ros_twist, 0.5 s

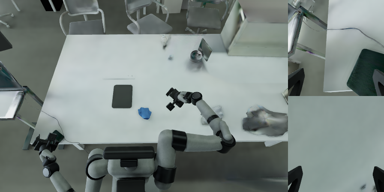R 463 -271 178, 37 26 -89, 54 72 44, 89. L 214 569 134, 84 36 -41, -2 -74 -68, 87. Camera -139 -42 1193, 53 -2 -85, -3 -100 1

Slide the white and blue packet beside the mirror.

right_twist: {linear: {x: -0.088, y: -0.216, z: 0.014}, angular: {x: -0.23, y: 0.31, z: -0.38}}
right_gripper: {position: 0.090}
left_twist: {linear: {x: -0.100, y: -0.044, z: -0.070}, angular: {x: 0.69, y: -0.10, z: -0.07}}
left_gripper: {position: 0.088}
